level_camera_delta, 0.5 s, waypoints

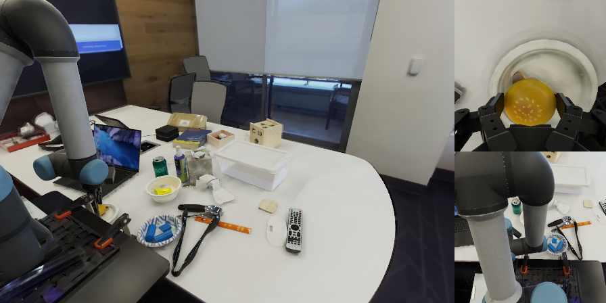R -543 604 724, -10 99 -4, 32 0 -95, 67. Camera 641, -2 45 89, 100 4 0

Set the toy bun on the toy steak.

R500500500500500500515
